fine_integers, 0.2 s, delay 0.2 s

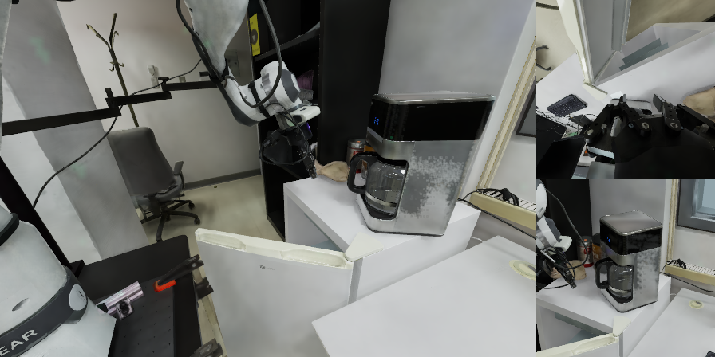R 616 220 138, 26 -26 -93, 53 84 -9, 60. Camera 249 -297 416, 33 84 -42, 92 -40 -7
61576,22002,13756,7496,27009,-2630,6047

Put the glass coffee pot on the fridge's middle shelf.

69496,19332,18988,10412,23963,-3034,6101
